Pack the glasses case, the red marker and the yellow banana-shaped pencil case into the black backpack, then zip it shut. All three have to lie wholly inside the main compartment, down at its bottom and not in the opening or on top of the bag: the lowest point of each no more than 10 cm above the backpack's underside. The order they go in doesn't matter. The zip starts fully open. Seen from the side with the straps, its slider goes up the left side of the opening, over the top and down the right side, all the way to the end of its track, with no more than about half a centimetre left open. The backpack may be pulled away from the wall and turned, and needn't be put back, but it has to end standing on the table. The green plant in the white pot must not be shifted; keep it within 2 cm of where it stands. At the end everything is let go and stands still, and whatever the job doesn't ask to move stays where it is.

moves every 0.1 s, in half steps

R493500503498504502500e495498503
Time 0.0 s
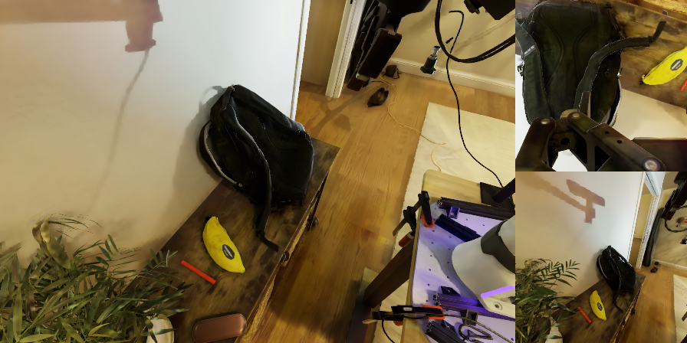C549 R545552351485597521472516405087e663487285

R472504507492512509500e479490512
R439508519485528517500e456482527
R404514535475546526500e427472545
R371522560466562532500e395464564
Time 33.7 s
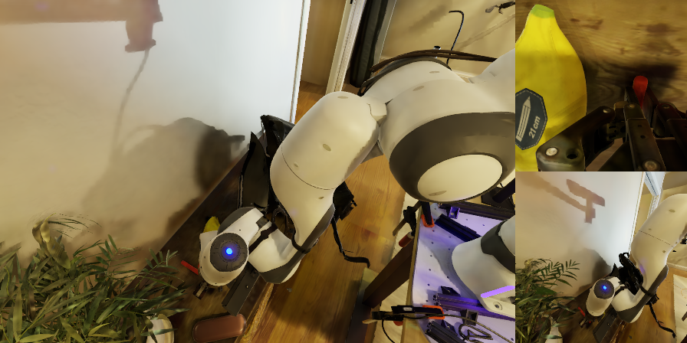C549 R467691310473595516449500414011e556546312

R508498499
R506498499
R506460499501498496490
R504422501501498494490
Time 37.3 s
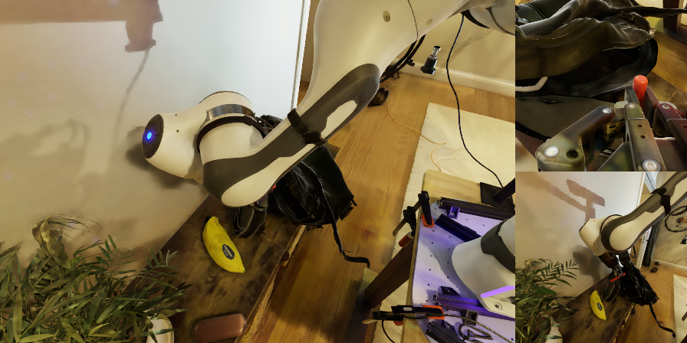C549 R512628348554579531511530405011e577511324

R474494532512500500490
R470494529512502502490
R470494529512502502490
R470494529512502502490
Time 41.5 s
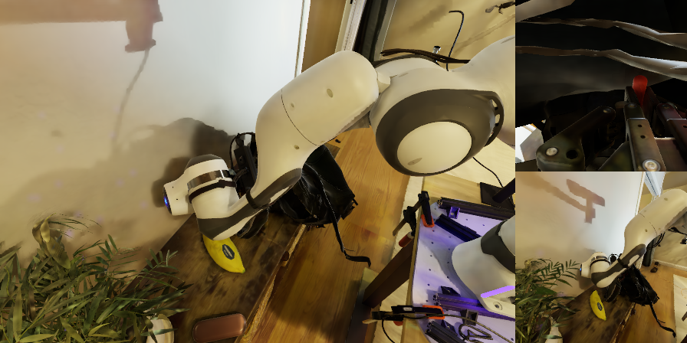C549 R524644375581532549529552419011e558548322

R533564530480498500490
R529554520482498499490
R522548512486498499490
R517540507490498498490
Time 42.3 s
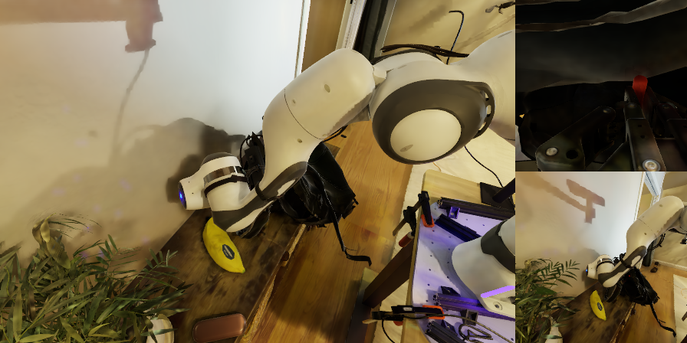C549 R530652379581536547529546416011e559548327

R510532510
R510534510
R510536512
R508532510
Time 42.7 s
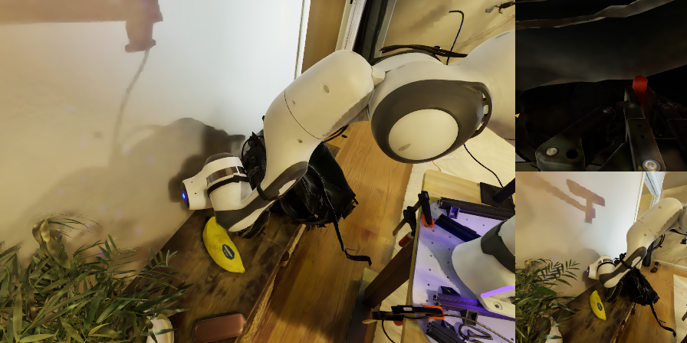C549 R531654380581536547529546416011e560548327

R505526507
R503522507
R501520504
R501518504
R501518504
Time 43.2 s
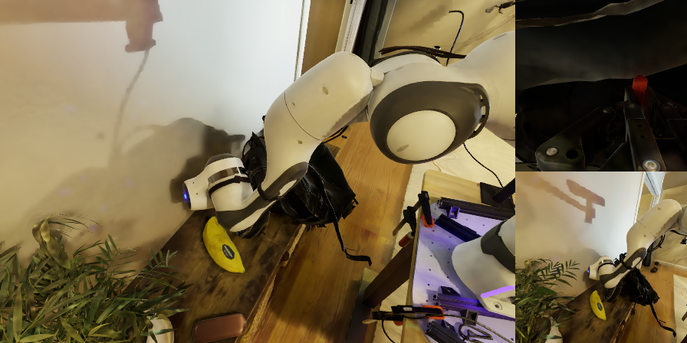C549 R532655381581536547529545416011e560549328

R501518504
R500514502
R498508502
R496502499
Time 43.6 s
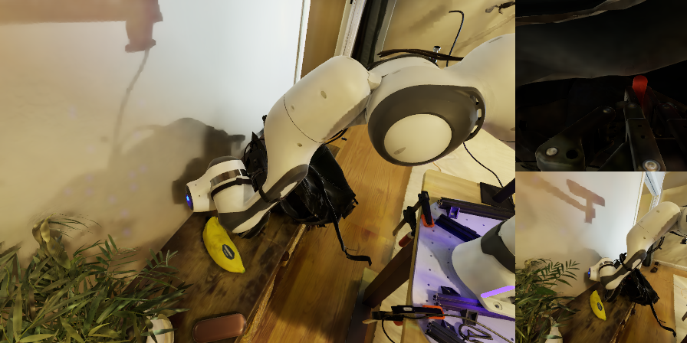C549 R533657381581536547529545416011e559550328

R494498499
R494498501
R494498499
R496498499
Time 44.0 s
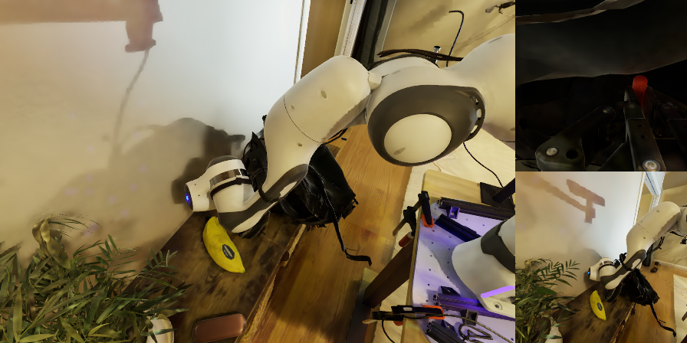C549 R532657381580536547530545415011e559550328

hold
hold
hold
hold
R500500498500500500528
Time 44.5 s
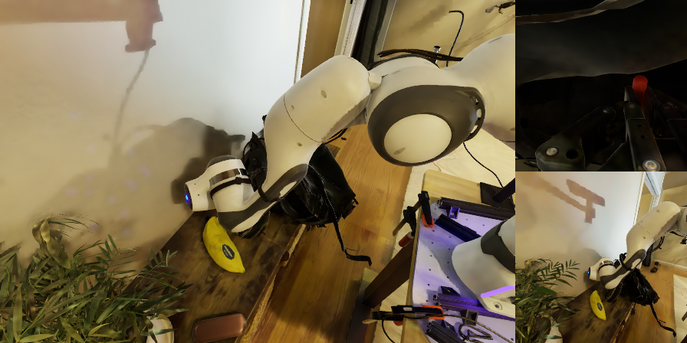C549 R532657381580536547530545415011e559550328

R500500498500500500528
R500500498500500500528
R500500498500500500519
R500500498500500500511
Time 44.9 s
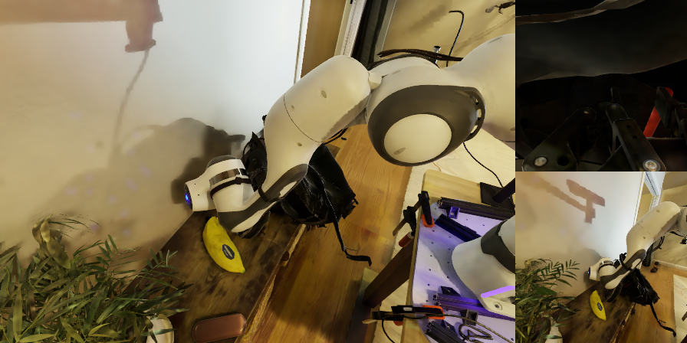C549 R532657381580536547530545415038e559550328

hold
hold
hold
hold
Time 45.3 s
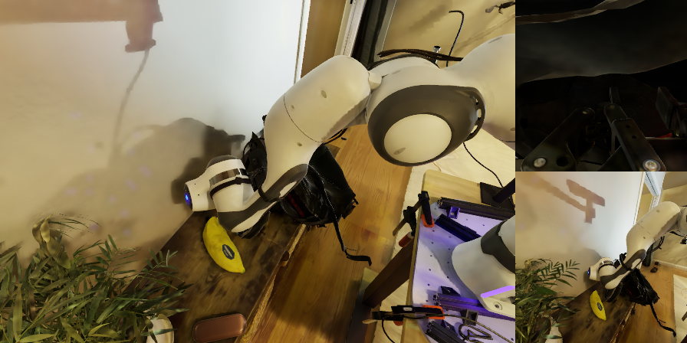C549 R532657381580536547530545416039e559550327

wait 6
R483474485
R465450471
R448424460
R440406450
R440402440
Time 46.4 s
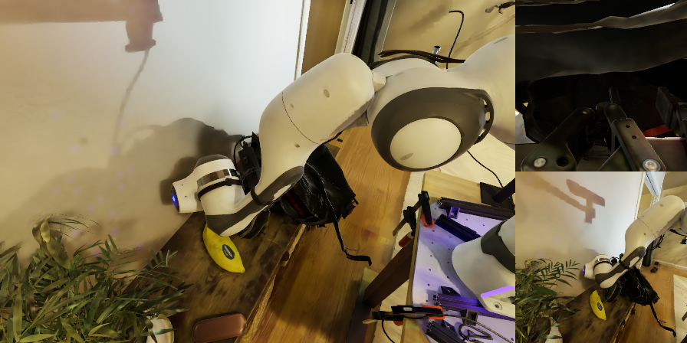C549 R524649376579537549531545416039e558549324

R443408435498504502500
R450426432491504515500
R456442429486504530500
R465452426483504539500
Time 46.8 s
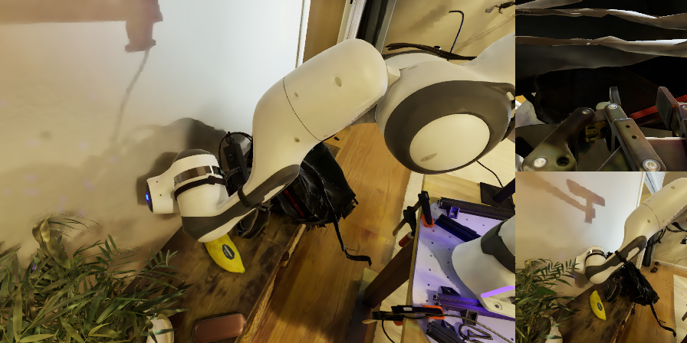C549 R514641366576545547527544414039e559543320

R471460424481504547500
R483468417481504549500
R492476413482502552500
R500484411485496550500
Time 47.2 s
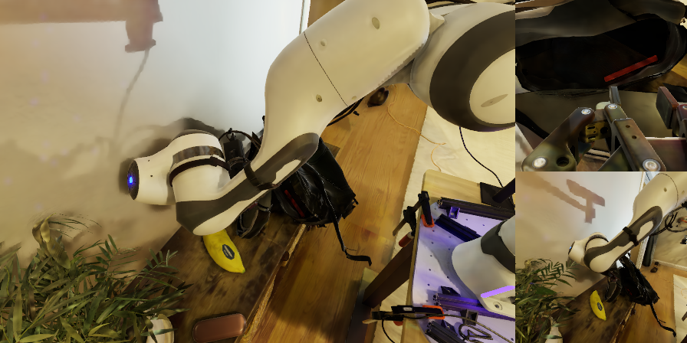C549 R506638353562567541517540410039e564529320

R507492406487490548500
R519492432492492535500
R523496431494490533500
R519502428493490537500
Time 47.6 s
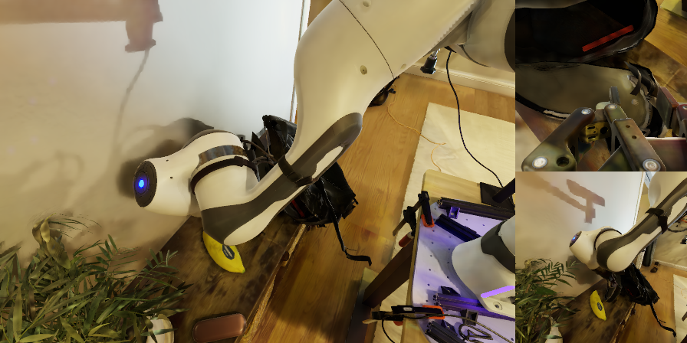C549 R504639341545580540516537409039e571516319

R518500444494492531500
R517498440496490534500
R512498435495486538500
R511496451496488532500
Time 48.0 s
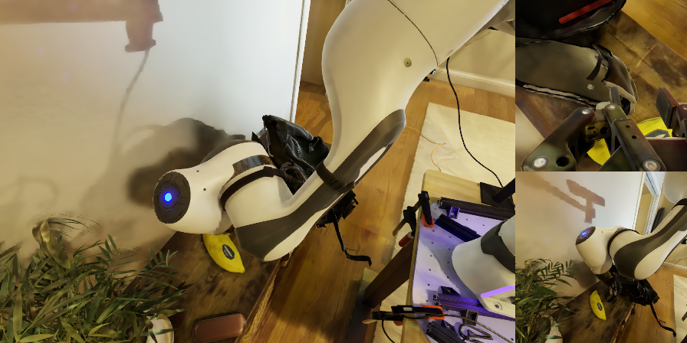C549 R502641330529587539516535408039e576509317

R512496443492490533500
R508498436487492538500
R509496451488494532500
R510496445486494532500
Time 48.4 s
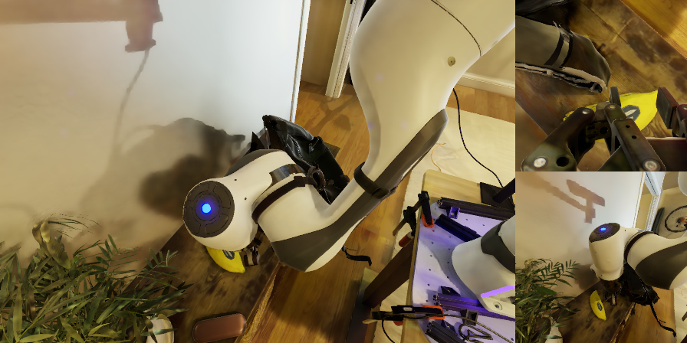C549 R501643320513593533516531406039e581504315

R506498436483494536500
R505496450488496530500
R509502443486496532500
R504506436483494538500
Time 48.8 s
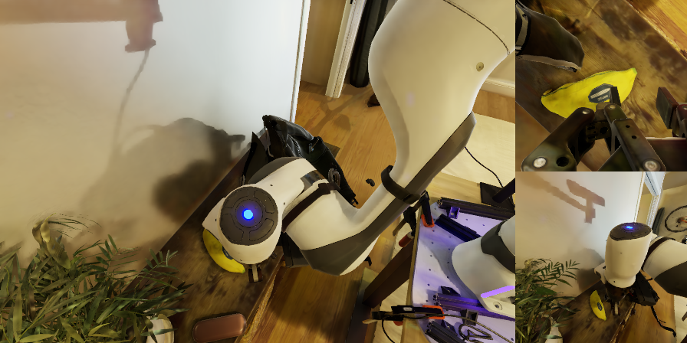C549 R500646309496597526516526405039e583501315

R505504450486496530500
R507514450483498527500
R502520445480498529500
R498522447481500527500
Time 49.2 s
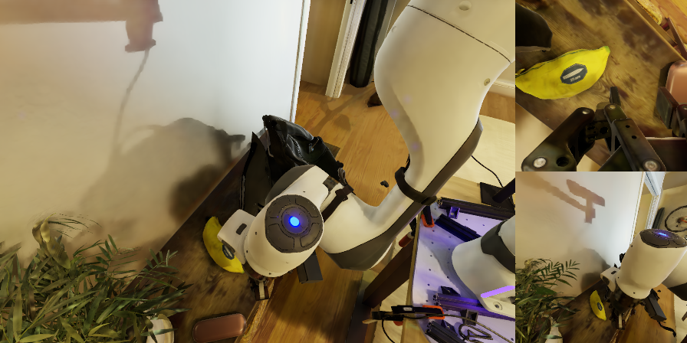C549 R499649300481597516516519403039e583501314

R499538439479500527500
R496550436477500524500
R493554438478500522500
R490544455483502515500
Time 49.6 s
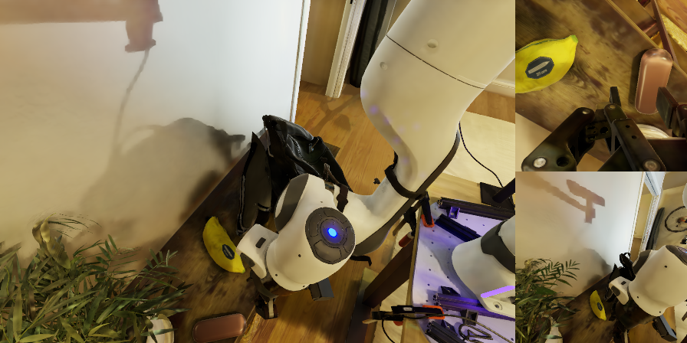C549 R500655291469595506516511402039e579505312

R483538462485502514500
R478532465485502514500
R479528470485502514500
R480526474488502512500
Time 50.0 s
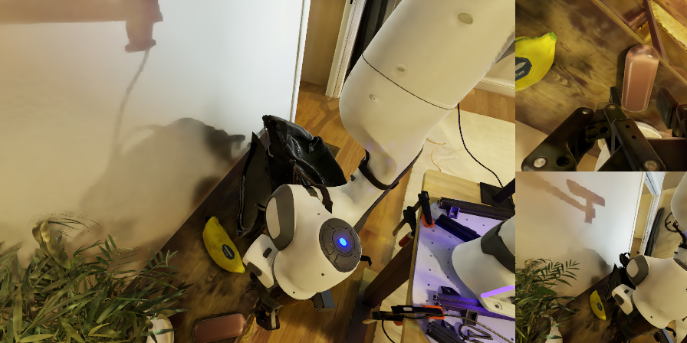C549 R500659286463593500516507402039e574509312

R482522474488502510500
R482518478488502508500
R482516487490504508500
R481516492492504509500
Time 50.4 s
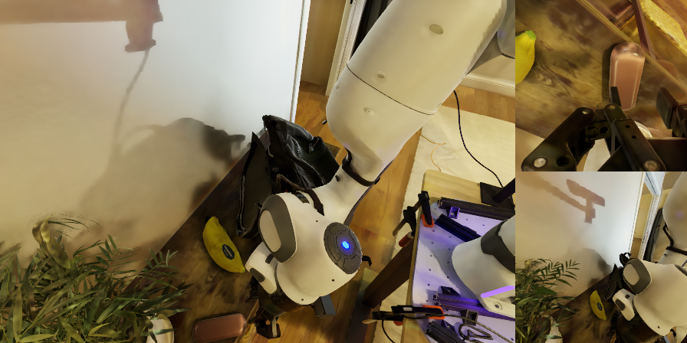C549 R499662282460592495517502402039e572513315

R483516493494504509500
R483514493495504507500
R484508497497504506500
R486504501499504506500
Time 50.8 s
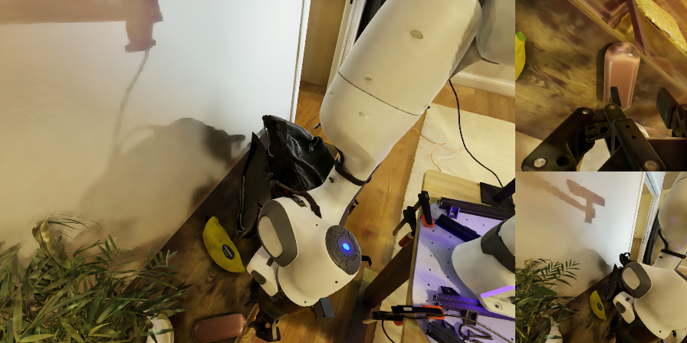C549 R499664281459591492517500402039e571516318

R485500503499504506500
R487498506499504504500
R487498506499504504500
R491498506
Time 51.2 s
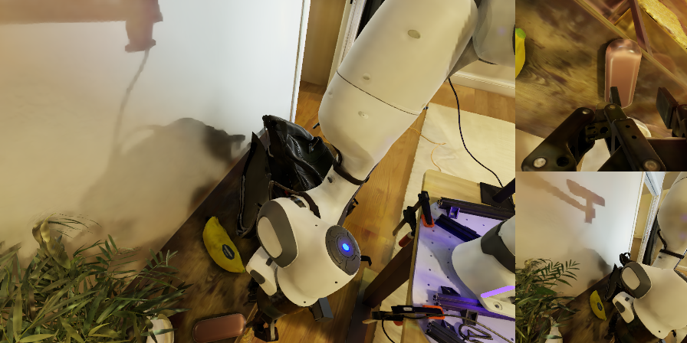C549 R497664281458590493516500401039e571516319

R495500503
hold
hold
hold
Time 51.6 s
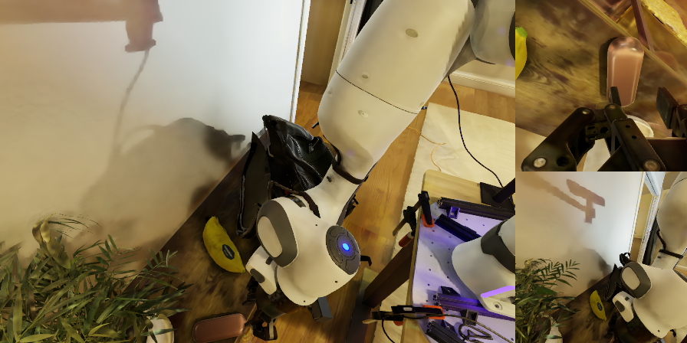C549 R497664281457590493516500401039e571516320

hold
hold
R496508499500500500535
R494518499500500500535
R492528499500500500533
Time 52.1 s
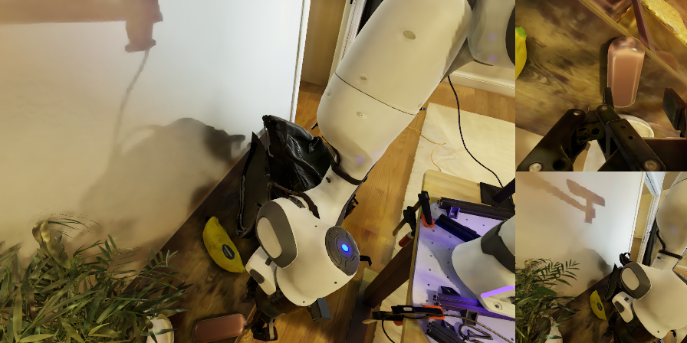C549 R497665281457590493516500401055e570517320

R490534498500498500524
R491536496500498500515
R491536496500498500506
R485554495
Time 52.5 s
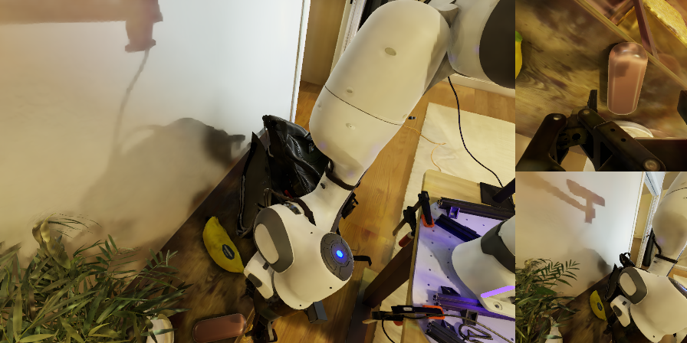C549 R495670281456590493516501401075e568522321

R478568496
R481560494
R481564494498498498500
R483558493
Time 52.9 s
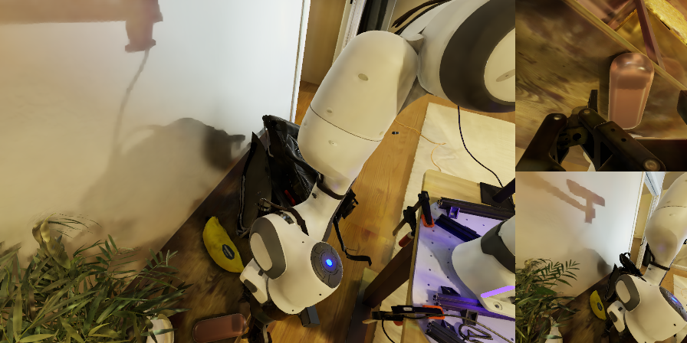C549 R493678281457590493516500401074e564529323

R483554495
R487538495
R489534496502494500500
R489530496502492500500
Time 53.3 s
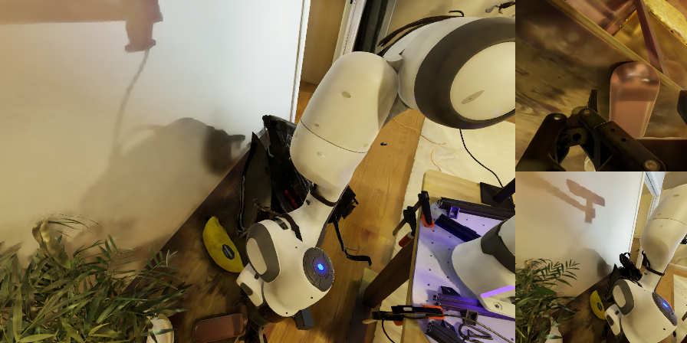C549 R491684281457590492515499401074e562535324

R491528496502492500500
R493522495502494498500
R495520495502494498500
R495520495502494498500
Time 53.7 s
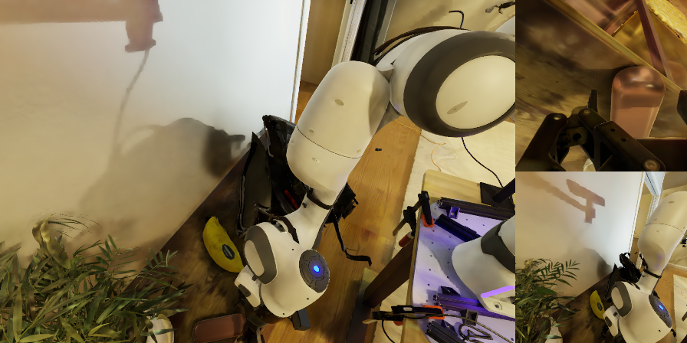C549 R490687281456590492515499401074e561538324

R495522495502494498500
R495524493504494499500
R497520493504494499500
R499516494504494499500
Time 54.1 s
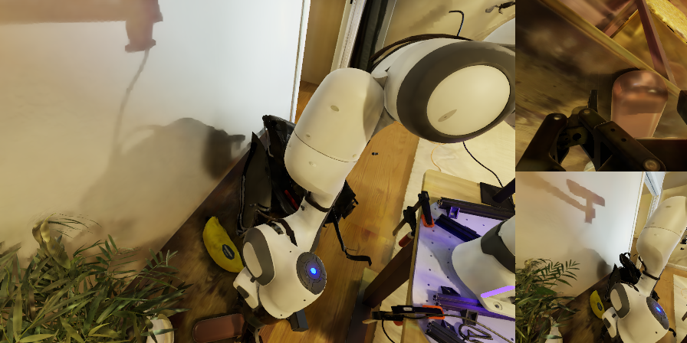C549 R489689280457590492515498401074e560541324

R501510496504494499500
R500506498504494499500
R502504498504494499500
R502504498504494499500
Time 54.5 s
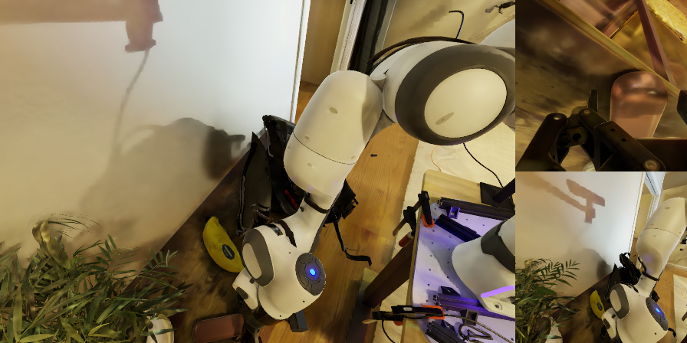C549 R489689280456590492516499401074e560541324

R502504498504494499500
R502504500
R502504502
R501502504
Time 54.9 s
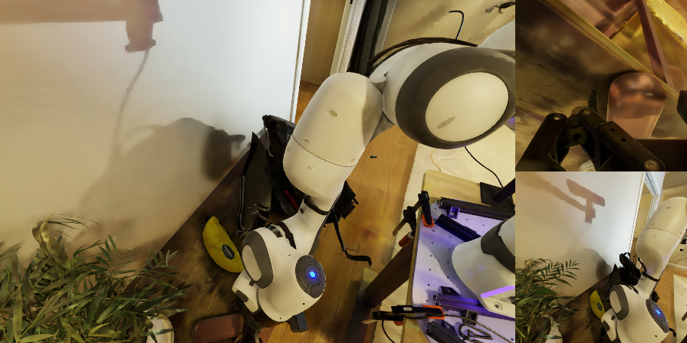C549 R489690279457590492518500402074e560542323

R502500502
R502500502
hold
hold
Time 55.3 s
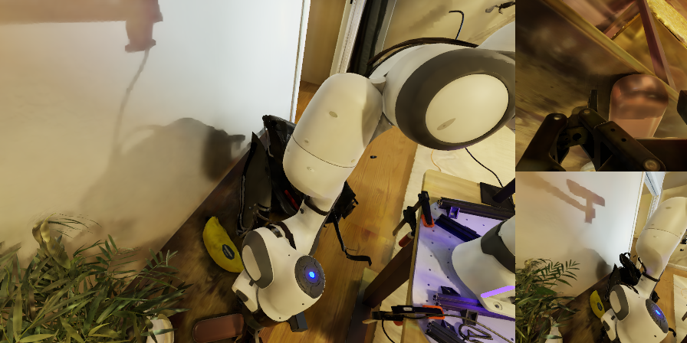C549 R489690280457590493518501402074e560542323

R502498498498500500460
R502498498498500500460
R502498498498500500460
R502498498498500500460
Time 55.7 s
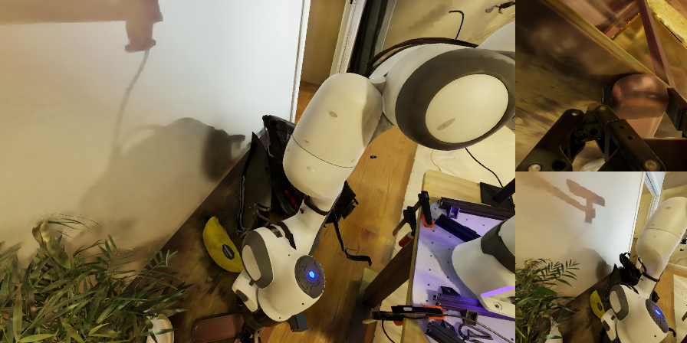C549 R489690280457590493518501402051e560542323

R502498498498500500460
R502498498498500500460
R502498498498500500460
R502498498498500500460
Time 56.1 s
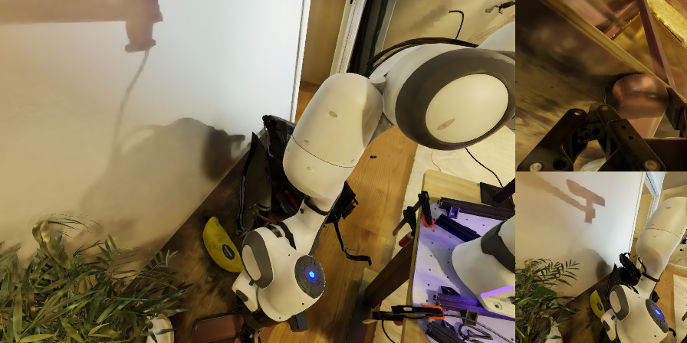C549 R489690280457590493518501402050e560542323

hold
hold
hold
hold
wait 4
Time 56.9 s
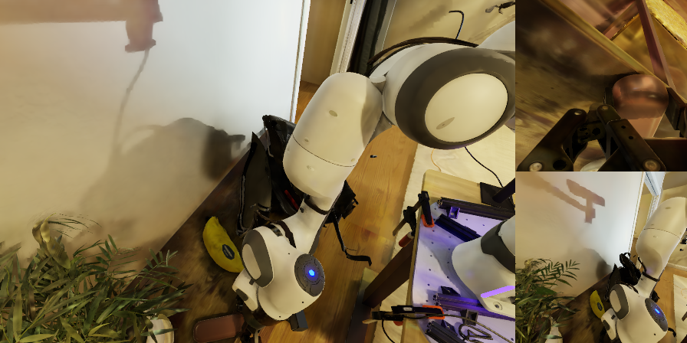C549 R489690280457590492518500402050e560541323

R500462498502502498490
R500424498503502494490
R500388500506504491490
R501364506512502492490
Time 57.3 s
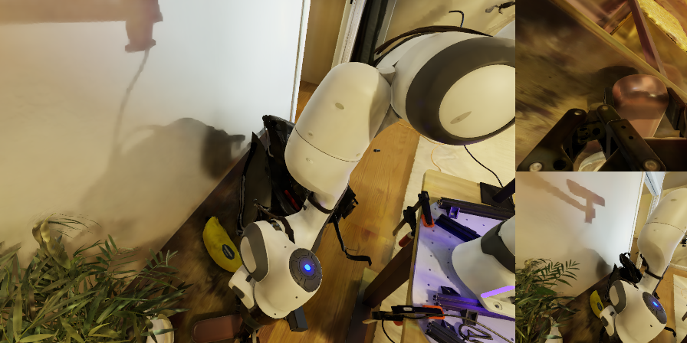C549 R489683279461592491516497401050e561536320

R504350513516500493490
R507346516518500493490
R511364527518502489490
R524394535519504485490
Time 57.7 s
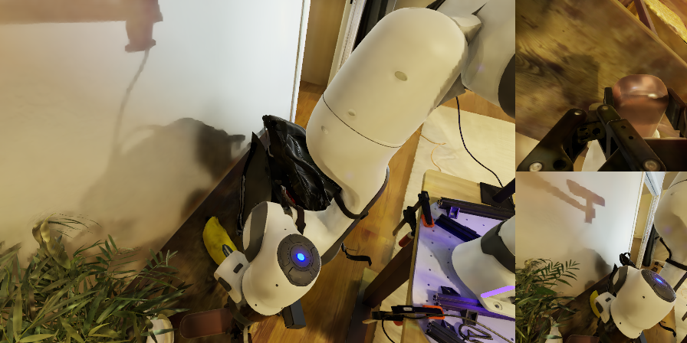C549 R486664279464593495514500401050e567519311

R536400549520504477490
R547402574527506466490
R553392585528506460490
R554384591528506456490
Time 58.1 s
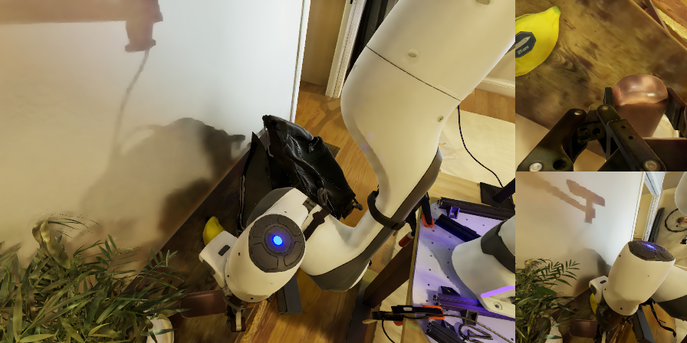C549 R487650288477597506509509401050e576507313

R556382592526508456490
R553384585527508454490
R548386580524508456490
R540392579524508456490
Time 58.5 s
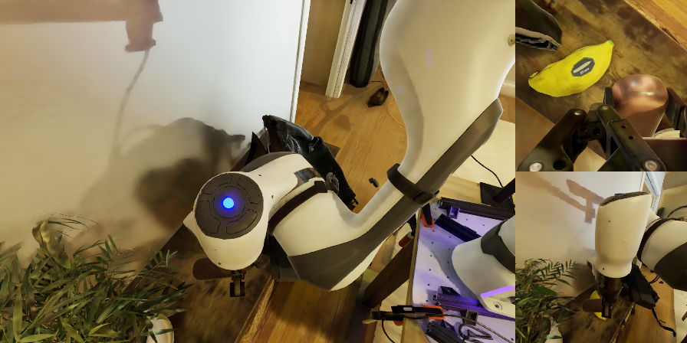C549 R493634302498598521507521402050e585499313

R534398580522510455490
R532420579521510455490
R528440578519510455490
R526466578519510455490
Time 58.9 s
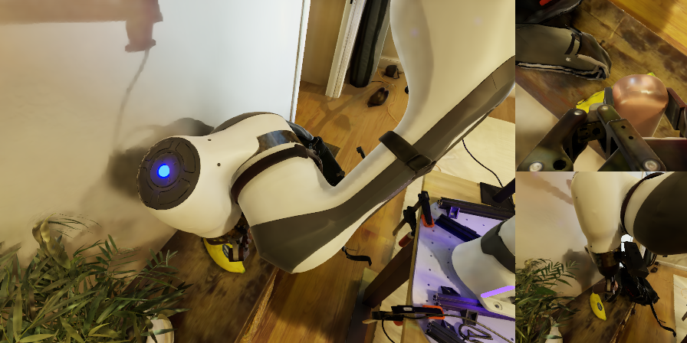C549 R498621316519592533506533406050e586498313

R524488580517512454490
R512502555510508465490
R510510557512508466490
R510508565515508464490
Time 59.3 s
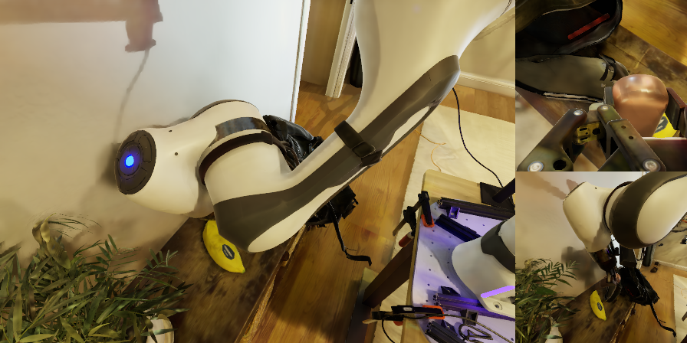C549 R502620328536585538506538408049e581503315

R507502550514506470490
R504500554514506470490
R507498552514504468490
R509496552514504468490
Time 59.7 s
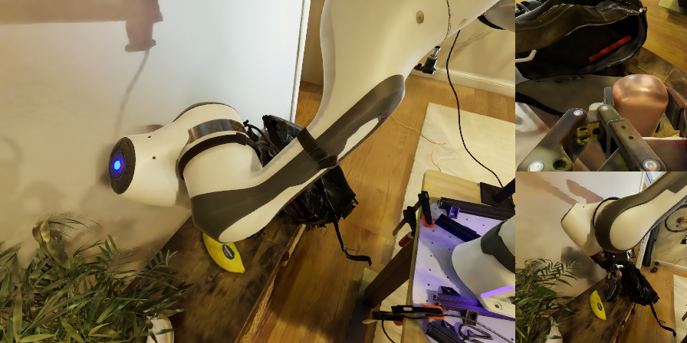C549 R504621338548577542507544411049e575509316

R504498533511502476490
R501498527508502479490
R502494523508502479490
R502492523508502479490
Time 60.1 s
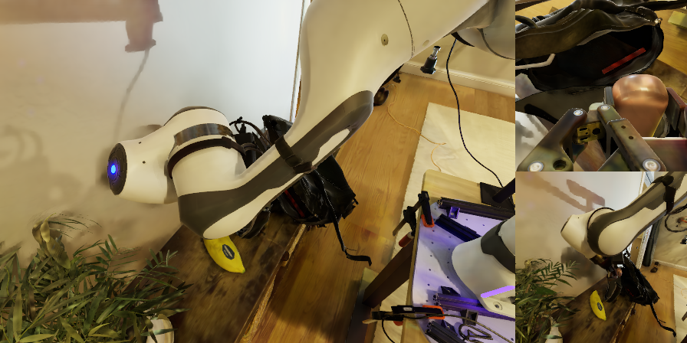C549 R505622343555571544509547412049e571514317

R502492521508502481490
R501494516505500483490
R501494514505500485490
R502492513505500485490
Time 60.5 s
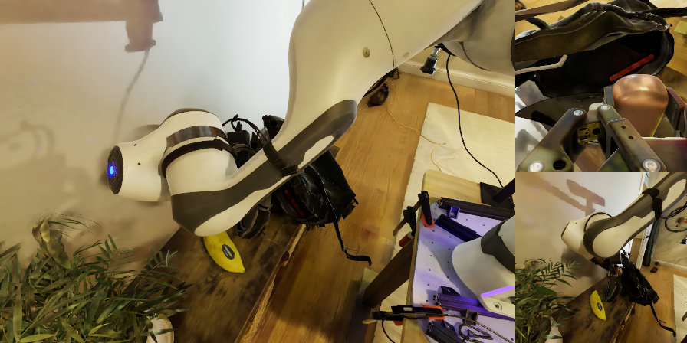C549 R506622347559567545509549414049e569517317

R504490513505500485490
R502490509505500485490
R502492502503500486490
R500492498502498488490
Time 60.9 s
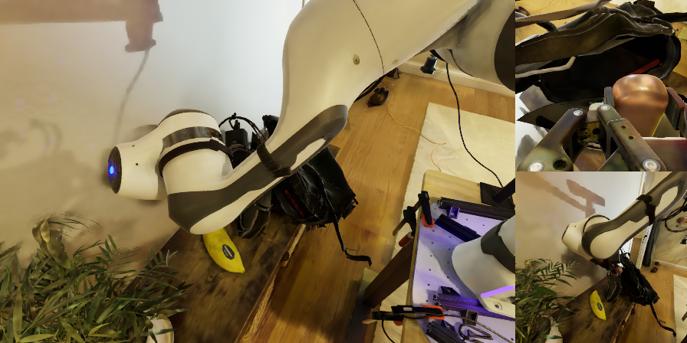C549 R506622349561565545510550414049e568519317

R499492494502498490490
R499490494501498492490
R501488494501498492490
R501492494501498494490
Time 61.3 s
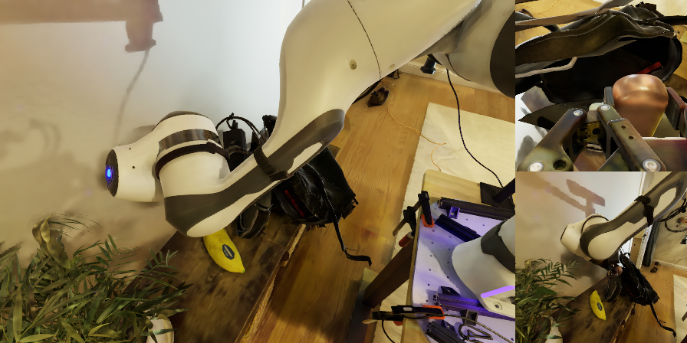C549 R506621349562563546512551415049e567520316

R501496496
hold
hold
hold
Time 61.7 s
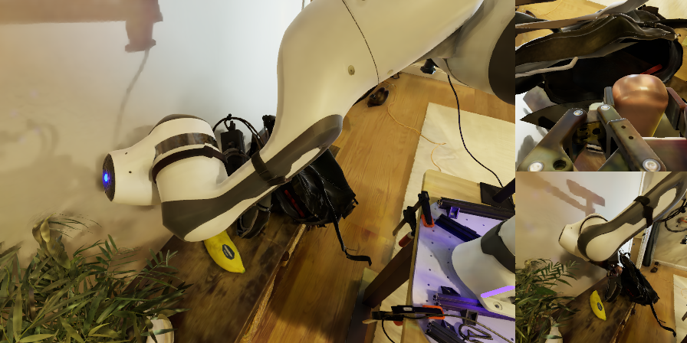C549 R506621349563562547513551415049e566521315

hold
hold
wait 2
R509510516505500487490
R516520533511498474490
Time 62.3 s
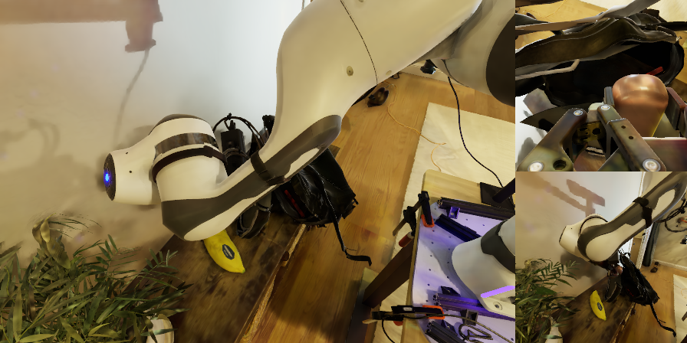C549 R507620349565560547514551415049e566523315

R519530552517496462490
R515540562522494459490
R517546564521494461490
R519544564521494465490
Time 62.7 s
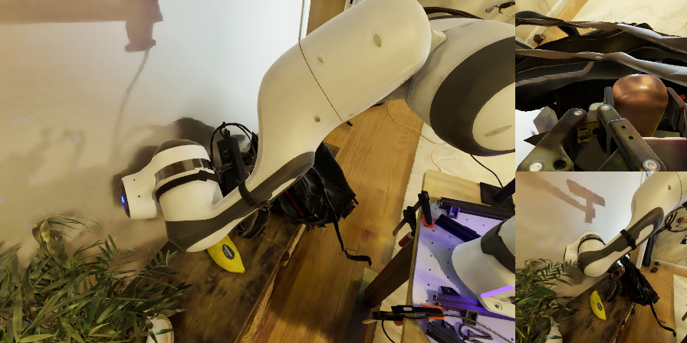C549 R512626358574542552526554420049e560534315

R525540566518496471490
R531536565515498476490
R535534563514500478490
R539534564514500480490
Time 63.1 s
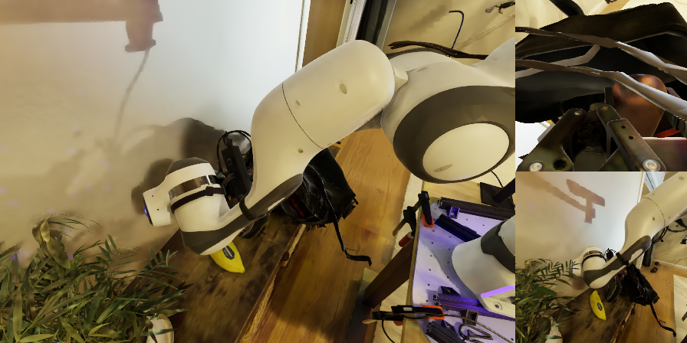C549 R519632367579528554533555423049e557544316

R535540555506500489490
R530546548500500498490
R525552541495498507490
R523556541494498513490
